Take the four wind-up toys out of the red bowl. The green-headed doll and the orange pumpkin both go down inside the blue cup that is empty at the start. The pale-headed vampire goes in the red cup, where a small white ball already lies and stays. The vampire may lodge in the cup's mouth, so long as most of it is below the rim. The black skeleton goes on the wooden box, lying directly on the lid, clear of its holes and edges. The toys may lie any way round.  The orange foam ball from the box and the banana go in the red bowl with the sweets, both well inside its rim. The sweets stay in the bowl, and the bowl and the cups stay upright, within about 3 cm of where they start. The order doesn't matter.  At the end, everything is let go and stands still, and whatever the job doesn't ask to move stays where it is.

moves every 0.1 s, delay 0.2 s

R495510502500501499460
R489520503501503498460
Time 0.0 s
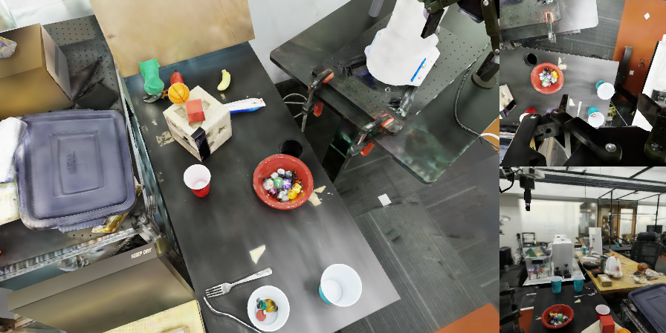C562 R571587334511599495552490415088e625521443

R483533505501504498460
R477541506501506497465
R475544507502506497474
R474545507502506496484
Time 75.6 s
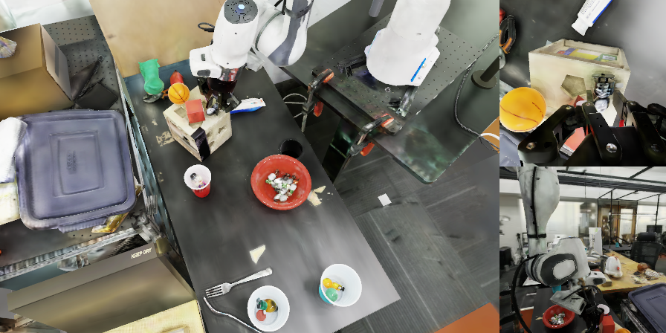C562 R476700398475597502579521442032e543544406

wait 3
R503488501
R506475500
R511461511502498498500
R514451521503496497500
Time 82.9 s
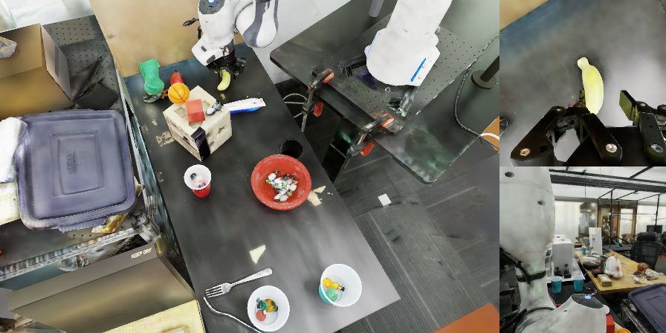C562 R483729457505598520599497485049e529565440

R492517503501497502500
R493512503501497502500
R493510503501498502500
R493509503501498502500
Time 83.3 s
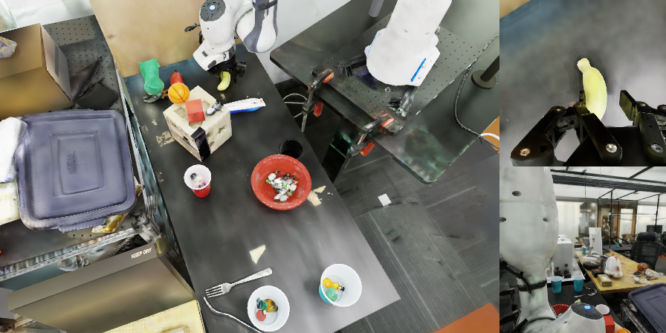C562 R484734457506598520599497486049e528570440

R493509503
R493509503501498502460
R494509503501498502460
R496508502500499501460
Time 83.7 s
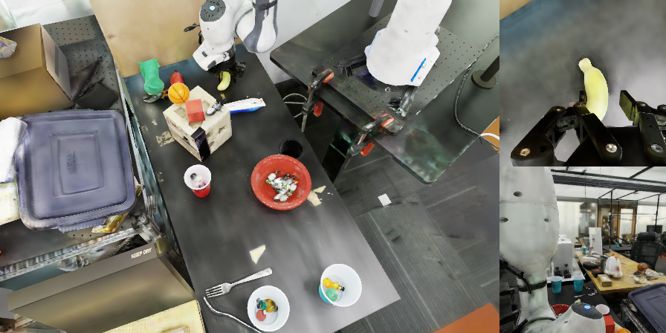C562 R483734457505598521599498486047e527570439

R498506500500499500464
R499504500500500500472
R500504500500500500474
R501504500500500500474
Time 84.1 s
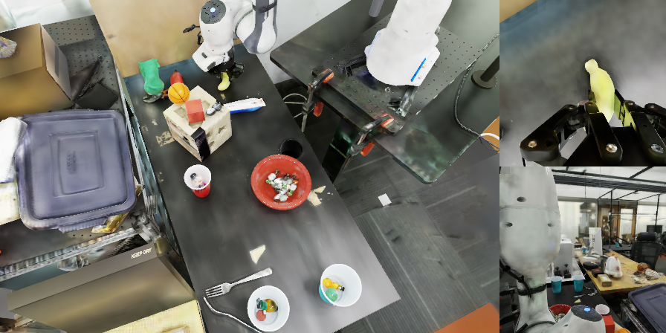C562 R481735458503598521599500488026e527572439

R502504499500500500474
R502504499
R502504499
R502504499
R502504499
R502493497
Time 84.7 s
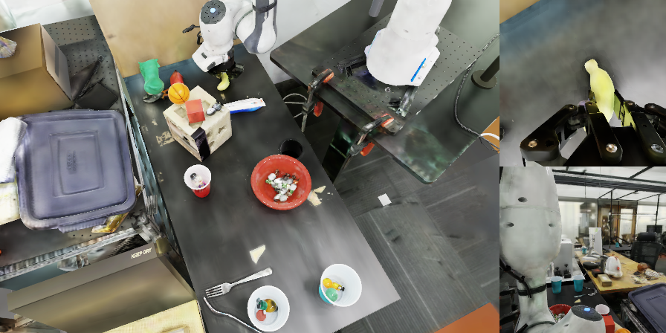C562 R481735458503598522599500488026e527571439

R501481495
R501463491
R501445487
R504447488
R509456491
R513469495500501497490
R515480497499501496490
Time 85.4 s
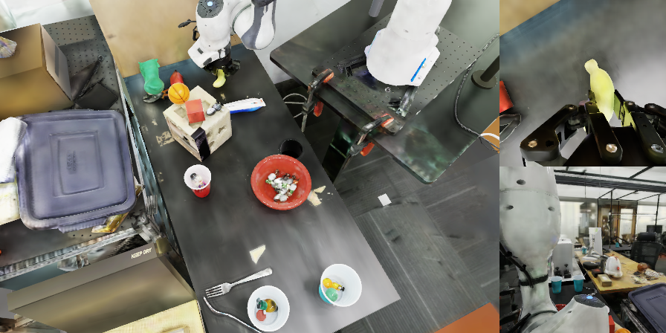C562 R478728456500598522599502488026e528566438

R515485497499501496490
R513486497499501497490
R510486498
R506487499
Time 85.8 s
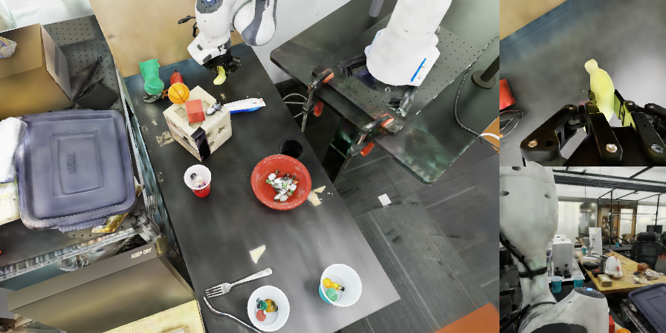C562 R479725455502598522599501487026e530562438

R503491500
R501496500
hold
R499503500
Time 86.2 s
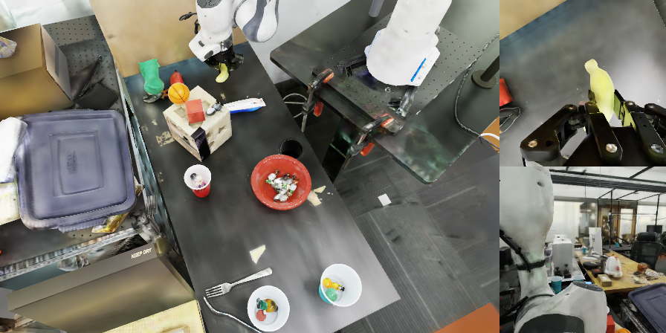C562 R482721455503598521599499487026e532559438

R498504500
R498504500
R498504500
R498504500
R497504500
R497504500
R497504500
R497503500
R497502500
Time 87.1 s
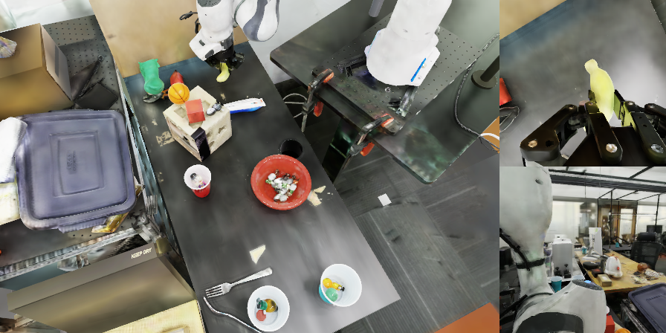C562 R482721455504598521599499487026e532558439

R497501500
R498501500
hold
hold
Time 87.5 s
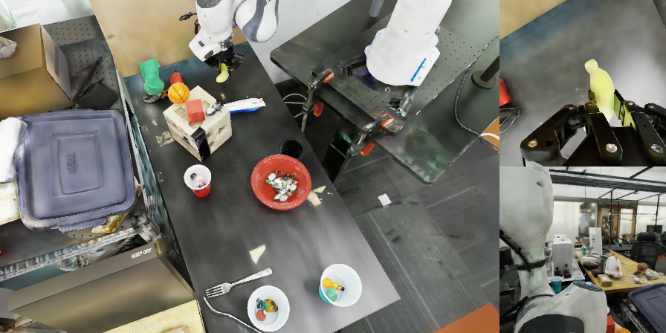C562 R482721455503598521599499487026e532559439

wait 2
R501488496
R502477492
R508459481
R515442471
R527435459
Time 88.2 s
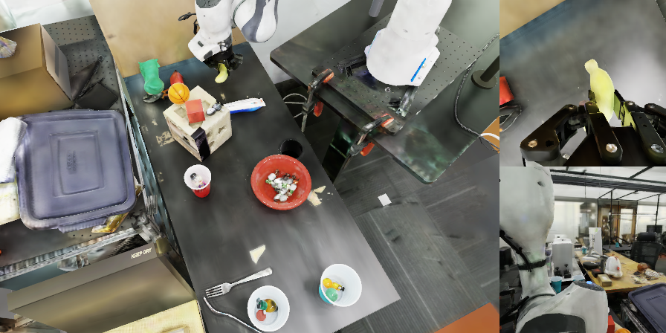C562 R480720454503598521599500487026e533558438

R537434450
R535450462
R536461465502501498490
R535470469502502498490
